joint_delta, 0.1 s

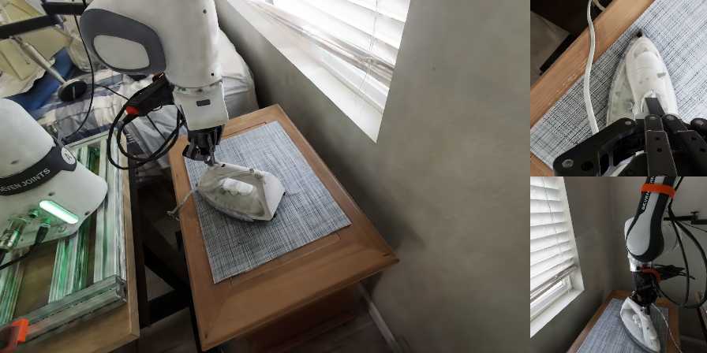R joints -12 3 3 -163 16 156 22, 301 -43 148, -14 15 -98, 73 68 0, 0. Camera 309 -493 542, 16 64 -75, 91 -39 -14

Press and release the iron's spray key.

R506516507505507511501501
